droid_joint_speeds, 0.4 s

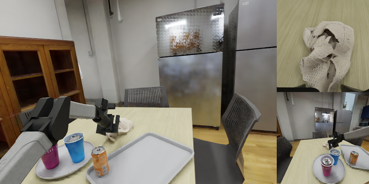R joints 2 160 133 -16 0 0, 664 21 35, 74 3 -67, 3 -100 0, 74. Camera -37 -338 453, 94 23 -23, 21 -97 -11

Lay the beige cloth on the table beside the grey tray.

[0.00, -0.25, -0.08, -0.19, 0.00, 0.00, 0.00]
